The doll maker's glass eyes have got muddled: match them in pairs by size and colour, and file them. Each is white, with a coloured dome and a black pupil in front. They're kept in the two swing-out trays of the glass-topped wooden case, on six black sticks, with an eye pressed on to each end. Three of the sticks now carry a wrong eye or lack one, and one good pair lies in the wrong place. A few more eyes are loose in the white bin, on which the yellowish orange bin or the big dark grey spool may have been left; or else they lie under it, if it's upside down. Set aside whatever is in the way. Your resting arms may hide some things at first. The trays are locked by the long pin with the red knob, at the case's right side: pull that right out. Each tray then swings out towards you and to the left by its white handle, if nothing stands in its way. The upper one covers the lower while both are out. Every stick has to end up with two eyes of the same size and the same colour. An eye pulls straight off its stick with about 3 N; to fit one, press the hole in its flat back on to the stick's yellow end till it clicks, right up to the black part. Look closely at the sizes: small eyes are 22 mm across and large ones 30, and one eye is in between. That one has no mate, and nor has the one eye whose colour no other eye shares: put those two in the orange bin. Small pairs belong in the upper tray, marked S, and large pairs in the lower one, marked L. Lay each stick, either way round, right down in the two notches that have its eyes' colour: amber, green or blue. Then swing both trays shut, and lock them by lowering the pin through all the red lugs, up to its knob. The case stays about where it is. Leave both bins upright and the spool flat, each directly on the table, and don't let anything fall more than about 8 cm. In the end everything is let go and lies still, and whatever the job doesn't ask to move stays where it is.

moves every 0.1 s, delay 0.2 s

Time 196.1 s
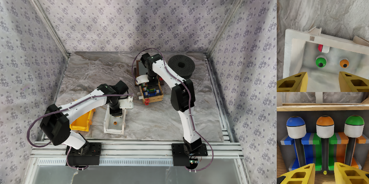C561 R519712381500600499480501598022 L468710337509599505506505400035

L505499502501512501500
L505499501500507500500
L505499501500505500500
L505499501500504500500
L505499501500503500500
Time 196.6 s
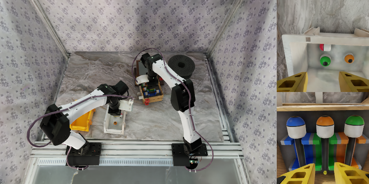C561 R519712381500600499480501598022 L467711338508599506493507400035

L505498501
L503498501
L501499500
L500500500
hold
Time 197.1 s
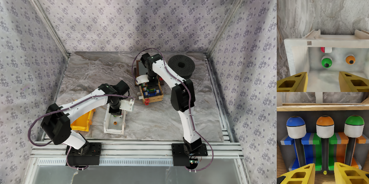C561 R519712381500600499480501598022 L469710338509599506490507401035

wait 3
R499504502501500501500 L496501497499500504500
R498507504502499501500 L493501495498500508500
R499512503501499501500 L495514497499499507500
R500516501 L497526499501499504500
R500514500 L496531500
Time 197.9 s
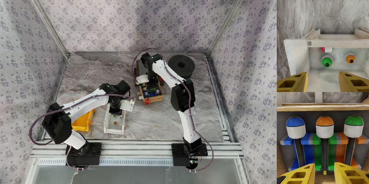C561 R519713381500600499480501598022 L469711338505600506488506401035

R499509501 L497533500
R497503503 L500530502
R497501503 L502529503502498498500
R498501502 L502529502502498498500
R499501502 L502528502502498498500
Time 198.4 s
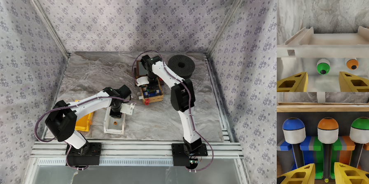C561 R519716381500600498479502598022 L467721337502600505488505401035

R499499502 L501522502
R498497501 L501519501
R499496500 L500517500501498499500
R500496499 L499517499
R500496500 L498517498
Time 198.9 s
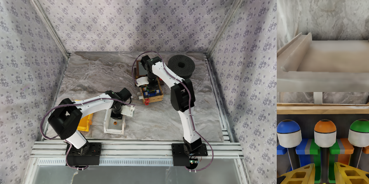C561 R519717382500600499479501598022 L468728337503600506488506401035

R499496500 L497514497
R499498500 L499513498
L500513500
L500514500
L499511499
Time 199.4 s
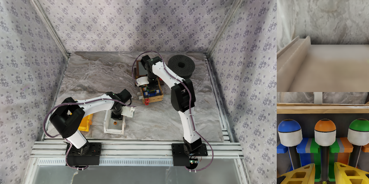C561 R519716381499600500479500598022 L468731338503600506488506401035

L499508499
L498507498
L498507498
L498507498
L498507498
L498506498
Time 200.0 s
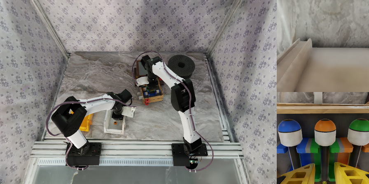C561 R519716381499600500479500598022 L468732338503600506488506401035

L499504498
L499502499
hold
R501500498
R501501498
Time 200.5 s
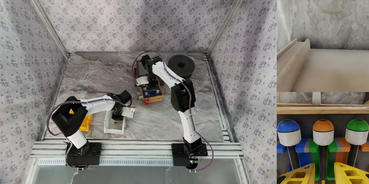C561 R519716382499600500479499598022 L468734338503600506490506401035

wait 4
R501501498
hold
hold
R500505500 L501499500500500500478
R499509502 L501499500500500500478
R500513500 L501499500500500500488
R501517498 L501499501500500500489
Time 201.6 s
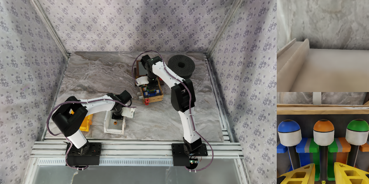C561 R519716382499600500479500598022 L468734338503600506490506401025

R500516500 L501499501500500500489
R498509505
R497503506 L499484499
R497503506 L498470498499500501490
R497503506 L497464497
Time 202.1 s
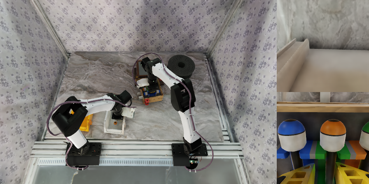C561 R520720380500600497479503598022 L468734337503600506490506401025

R496502506502500501478 L498458498
R497501505502500501478 L495458495
R499501501500500500491 L494459493
R500501501500500500491 L493459493
R500501501500500500491 L493458493
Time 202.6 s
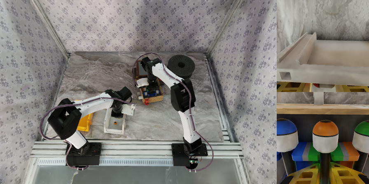C561 R519720381499600499479500598010 L468723338503600506490506401025

L493458493
R502486496498500499491 L493458494
R504472492497500498491 L494459494500499500490
R505463490496500498491 L484472491499493501490
R506462489496500497491 L473485487497487502490
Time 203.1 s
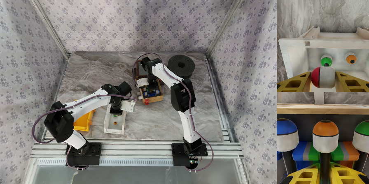C561 R519718381499600499479501598010 L469710338503600506490507401025

R505466491496499498491 L467490486496483502490
R502469494497499499491 L466492486496481502490
R501475483501494503491 L465490485496478501490
R501483469503490505491 L465489484496476500490
R508494457502488505491 L464489483496475500490
